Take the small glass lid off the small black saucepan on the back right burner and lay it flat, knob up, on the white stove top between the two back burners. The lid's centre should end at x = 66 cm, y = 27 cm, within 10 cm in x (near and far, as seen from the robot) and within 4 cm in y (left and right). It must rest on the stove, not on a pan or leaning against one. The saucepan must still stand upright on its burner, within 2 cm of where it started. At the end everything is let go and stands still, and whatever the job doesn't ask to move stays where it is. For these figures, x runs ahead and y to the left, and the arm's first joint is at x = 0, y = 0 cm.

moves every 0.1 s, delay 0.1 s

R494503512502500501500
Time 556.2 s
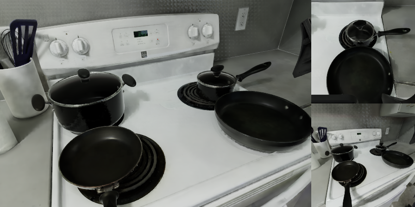C532 R591546363471569567593502538073

R489506524504500501500
R484513532503499501500
R482522534500499500500
R481523534500499500500
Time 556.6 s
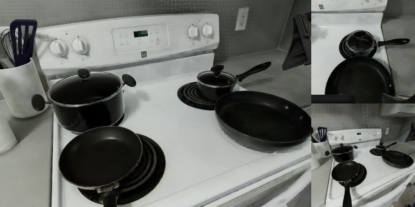C532 R588546371469562572592502538073

R480519534502499501500
R479517535503499501500
R480518534502499501500
R480521534502499500500
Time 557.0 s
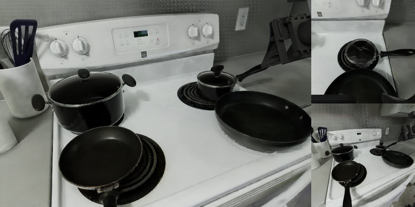C532 R582549384467557575592503539073

R480522535502499500500
R479522535502499500500
R480522535502499500500
R480523535502499501500
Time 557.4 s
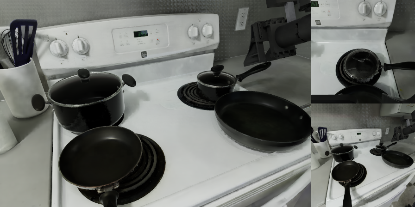C532 R575552397465551579592503539073

R480523534502499500500
R481525532501499500500
R482525528
R485524523499499499500
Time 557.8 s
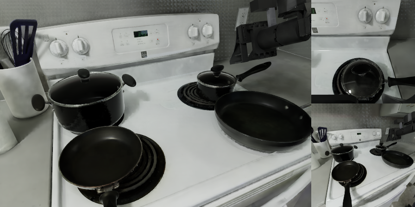C532 R570556409463545581592503540073

R487522519500499499500
R489519513
R490520510
R491520509498499499500
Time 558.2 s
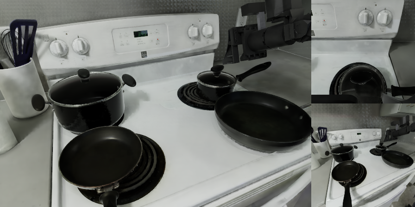C532 R567558415463543582592503540073

R492520509497499498500
R493521508497499498500
R493521507497499498500
R493523506496499498500
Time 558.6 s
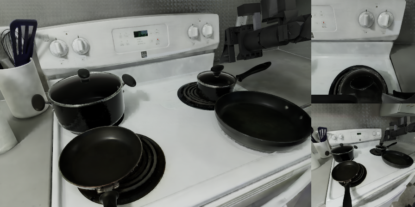C532 R565559418463542583592503540073

R493523507496499498500
R495521504496499498500
R496521501496499498500
R497520499496499498500
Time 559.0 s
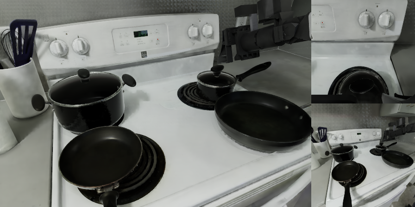C532 R564559420463542583592503540073

R497520499496499498500
R497520499496499498500
R497520499496499498500
R497518499497499498500
R498512499
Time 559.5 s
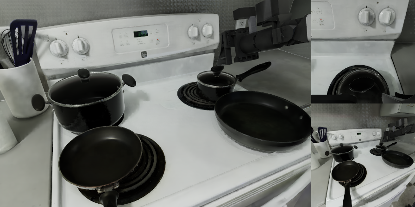C532 R564562421463543582592503540073

R498505498
R499502498
hold
hold
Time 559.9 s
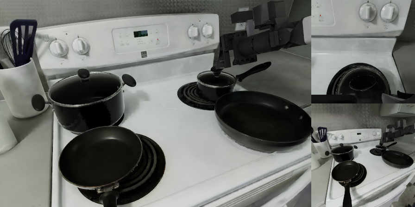C532 R564564420463545581591502541073

hold
R497507507
R494514515
R490520525
R488522529
R489515528
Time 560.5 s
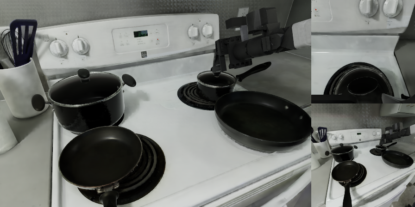C532 R562570425463547580591502541073

R490509525
R492502520
R494500516
R497498511
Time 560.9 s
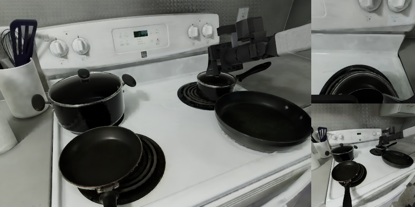C532 R559576432463546581591502541073

R498498508
R499498506501500500460
R499498505500500500460
R500498503500500501460
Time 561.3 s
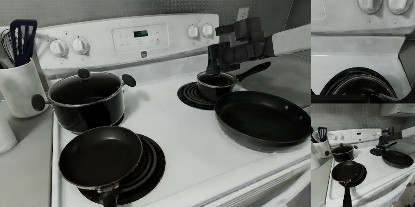C532 R558576433463546581591502541060

R500498503501500501460
R500498503501500501460
R500499503500500501460
R500495503
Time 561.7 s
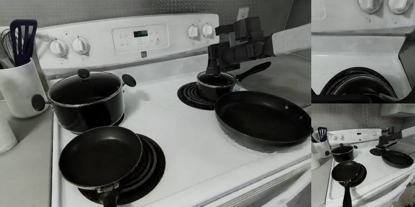C532 R558576433463546581591502541060

R500490503
R500482502
R501474502
R500466503
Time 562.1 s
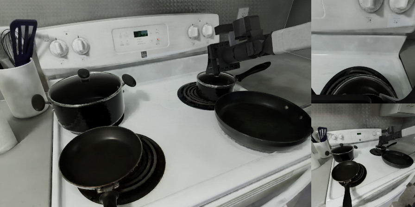C532 R558575433463548579591502541060

R500460504504501502490
R500464505505501502490
R500470504504501502490
R501476502504501502490
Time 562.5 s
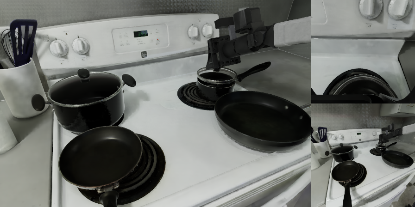C532 R557571434463549579591502541060

R501478502504501502490
R501480502504501502490
R501480502504501502490
R501480502504501502490
R501480502504501502490
R501481502503501502490
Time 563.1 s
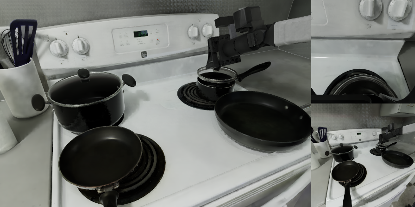C532 R557570434463549579591502541060

R501482501503501501490
R501483501503500501490
R501485500
R501488500
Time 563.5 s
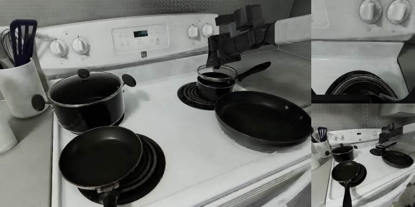C532 R557568434463547580591502541060

R501493500
hold
R500503500
R500505500
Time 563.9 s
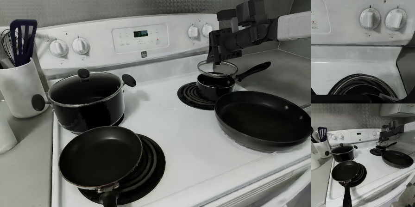C532 R557565434462545581591502541060

R500504500
R501504500
R500504500
R500504500
R500504500
R500504500
R500504500
R500504500
R489504495
R479504490
R467504484499499500490
R457504479499497500490
R461504481
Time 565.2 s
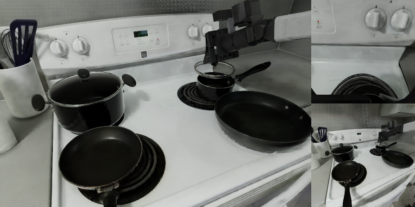C532 R552565432462545581591501542060

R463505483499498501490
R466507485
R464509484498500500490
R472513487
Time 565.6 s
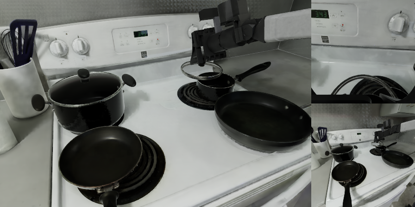C532 R539561425458543580589502546060

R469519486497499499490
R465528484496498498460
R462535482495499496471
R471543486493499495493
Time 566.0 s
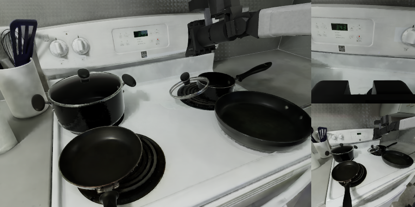C532 R528554421454538580587502549004

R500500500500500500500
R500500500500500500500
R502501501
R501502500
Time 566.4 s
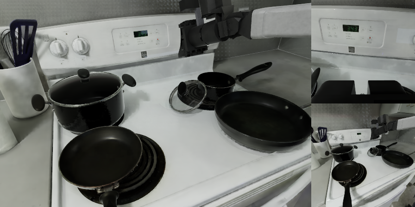C532 R522553418452538579586502551000

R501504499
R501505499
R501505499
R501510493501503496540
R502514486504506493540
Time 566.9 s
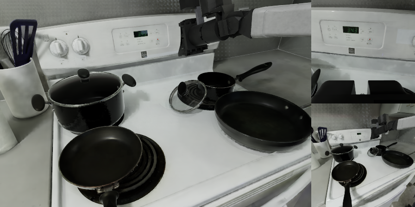C532 R522553418452537580586502551004

R506523478506510488540
R504532468507512483540
R504539464508514480527
R509542464508517478514
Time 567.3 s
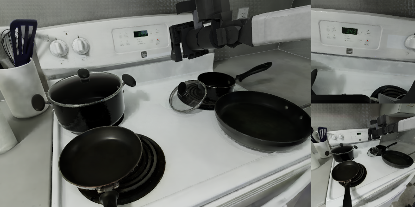C532 R521553412461531587590492543067

R515544468508519477500
R519542470509520477500
R521542476510520477500
R521547480508519477500
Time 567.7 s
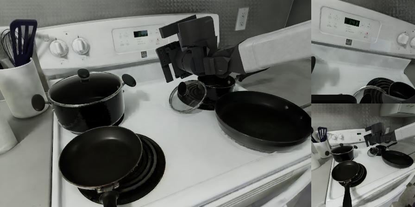C532 R520560402479523595593474527074

R520552484504516478500
R518564490500513478500
R516568493498511479500
R513565494497509481500
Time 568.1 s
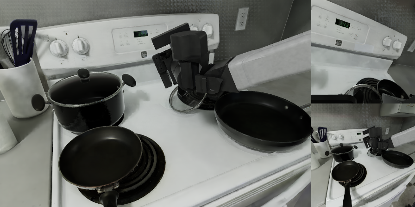C532 R522561399494512599593464510074

R511559493497507483500
R508550493496504486500
R506547494496502488500
R504546495496501490500
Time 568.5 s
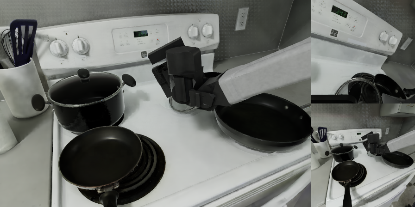C532 R524567400502511599590457503074

R504550496495501490500
R504553496494501490500
R504549496494500490500
R504543496495500491500
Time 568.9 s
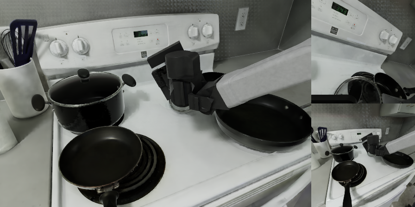C532 R524570400503511599590455502074

R504539496495500492500
R504538496495500492500
R504538496496500492500
R503538496496500492500
R504536496496500493500
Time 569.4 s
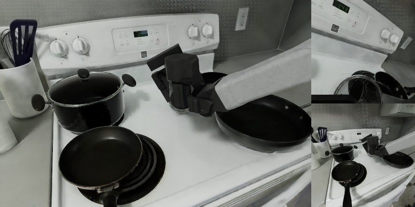C532 R524572400503511599589454502074

R504527495496500494500
R502513497498500497500
R500501498
R499497499
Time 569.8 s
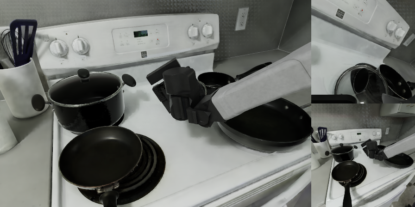C532 R525581399504515599586449504074

R499498499
R499498499
R499498499
R500498500
R500498500
R500498500
R500498500
R500498500
R500498500
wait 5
R502500508501502501491
R503502517502504501491
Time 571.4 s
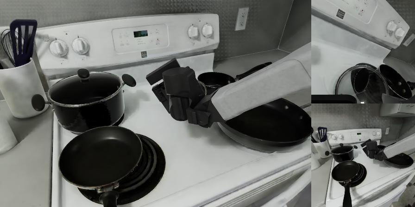C532 R525580399504514599586449504070

R504505527503506502500
R503508534503507502500
R507508530502506502500
R510508530502506501500
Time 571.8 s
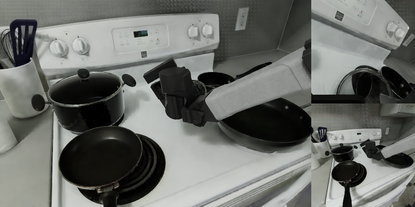C532 R523581403506512599587451501065

R508506529502505501500
R505506528502504501500
R505506522501503501500
R506506520
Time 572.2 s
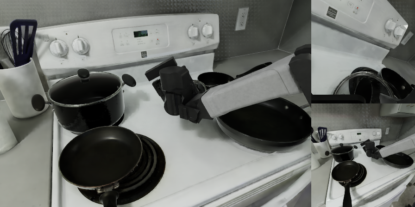C532 R525583410510511599587451496065

R505505519
R504505520
R504506520
R504506518
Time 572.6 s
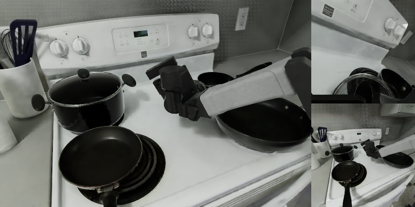C532 R526583413512511599587452495065

R504506517
R503506518
R502505517
R502505515
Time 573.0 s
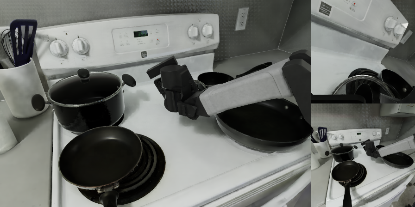C532 R526584415513511599587452494065

R502505512
R502505511
R502505511
R502505511
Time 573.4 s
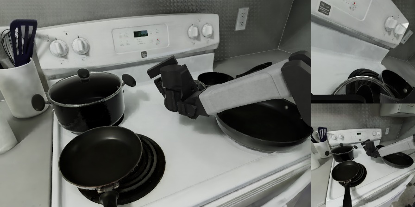C532 R526584416513511599587452494065

R503504509
R502503506
R500500502
R498499500
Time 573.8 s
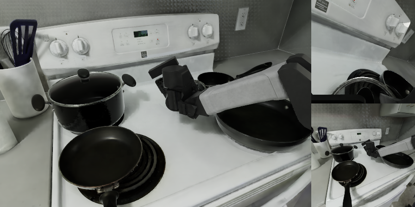C532 R527586418513511599587452494065

R498499499
R498499499
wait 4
R499499501
R500497503
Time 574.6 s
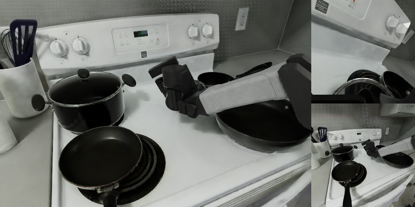C532 R527585419512511599588452494065

R500498502500500499460
R500499501500500500460
R501500501500500499460
R501501500500500500468
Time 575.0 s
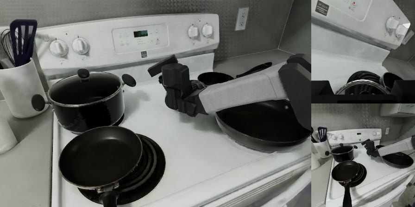C532 R527584419512511599587452494032

R501501500500500500469
R501501500500500500469
R501496500
R501492500
R498483499
R496475498
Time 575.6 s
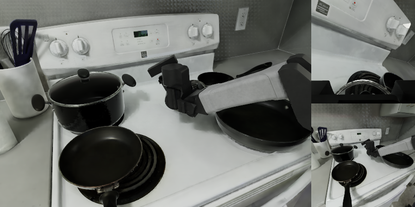C532 R526584419512511599587451495032

R489468495498497504490
R483461493497494509490
R486460495499495510490
R487460497503496511490
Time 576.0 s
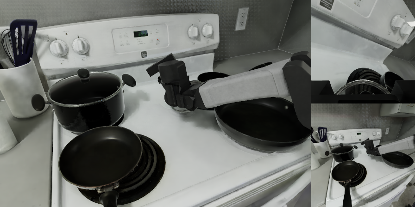C532 R526585418511518598585448500032

R489459498505497510490
R491458498505498509490
R492458498505499508490
R492458498505499508490
